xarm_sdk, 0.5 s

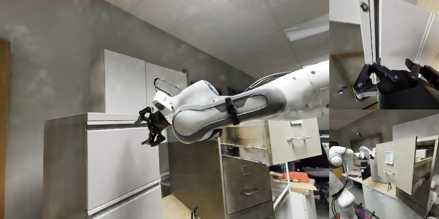R 630 161 591, 90 19 -39, -39 -7 -92, 82. Camera 70 536 620, 73 -68 10, -68 -73 -5
arm.set_servo_cartesian([630.3, 161.2, 591.5, -113.2, 0.3, -78.4])
arm.set_gripper_position(850)

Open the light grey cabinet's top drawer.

arm.set_servo_cartesian([637.8, 149.9, 591.6, -112.8, -0.1, -79.9])
